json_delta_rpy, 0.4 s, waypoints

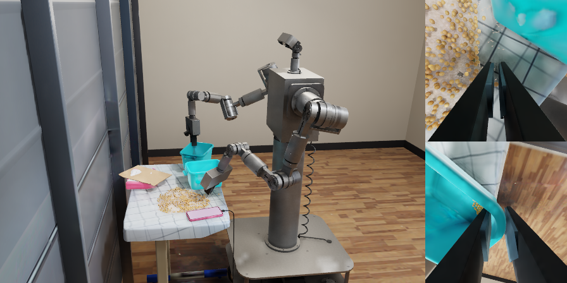R 460 -358 117, -3 10 -99, 22 -97 -11, 14. L 412 74 29, 34 -34 -88, -72 -69 -1, 5. Camera 553 1716 885, -9 -93 -34, -100 10 0

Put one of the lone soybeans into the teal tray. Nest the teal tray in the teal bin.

{"right": {"position": {"x": 0.8, "y": 0.0, "z": 33.4}, "rotation": {"roll": 0.5, "pitch": -0.5, "yaw": -0.8}, "grip": 0.00}, "left": {"position": {"x": -11.3, "y": 4.9, "z": 16.6}, "rotation": {"roll": -0.2, "pitch": 0.0, "yaw": -0.2}, "grip": 0.00}}
